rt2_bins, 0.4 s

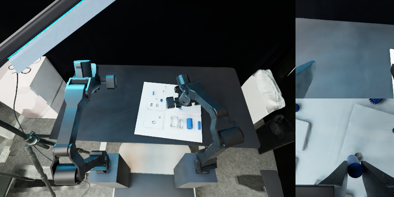R 324 -170 77, 25 4 -97, 14 -99 0, 13. L 352 252 284, 78 0 -63, 0 -100 0, 86. Camera -134 4 867, 54 2 -84, 0 -100 -2

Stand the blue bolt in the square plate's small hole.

0 95 205 124 127 129 172 255 128 128 128 128 128 128 1
